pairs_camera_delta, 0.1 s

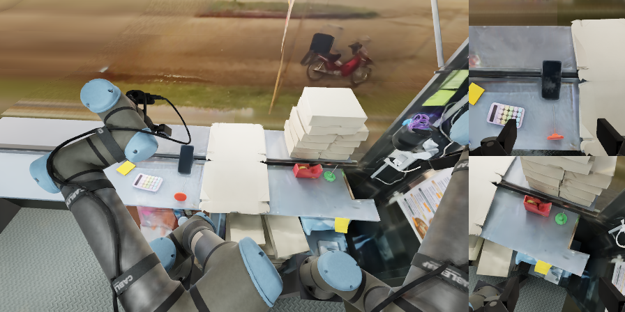R 579 20 546, -10 27 96, 95 -25 17, 87. L -298 -78 715, 1 17 99, 100 4 -1, 88. Camera 948, 0 -62 -78

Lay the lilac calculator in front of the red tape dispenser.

R: position x=+0 y=-1 z=-1 rotation rx=+0.0 ry=+0.0 rz=-0.1 grip=-1 | L: position x=-9 y=+1 z=+10 rotation rx=-0.8 ry=-0.6 rz=-2.6
